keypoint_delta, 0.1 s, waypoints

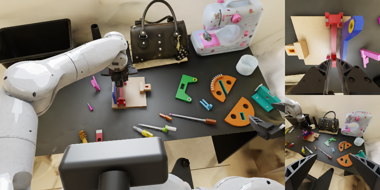R 362 580 281, -36 59 72, 90 2 44, 89. L -98 801 549, -1 99 17, -100 0 -7, 17. Camera 856, 0 86 51, 100 0 0

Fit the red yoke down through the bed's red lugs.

L500498498496499500506499500
